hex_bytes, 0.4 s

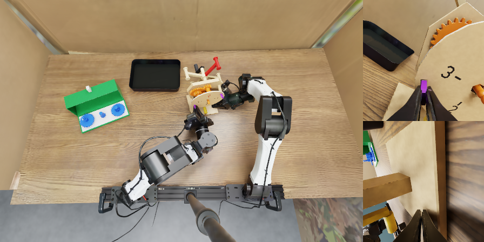R 155 870 383, -82 57 -9, 57 82 1, 0. L 57 765 322, -21 1 98, 83 -52 18, 7. Camera 893, -1 94 33, 100 1 0

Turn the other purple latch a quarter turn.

800800800800800800FFF80D8037F07EE8048A1AB5
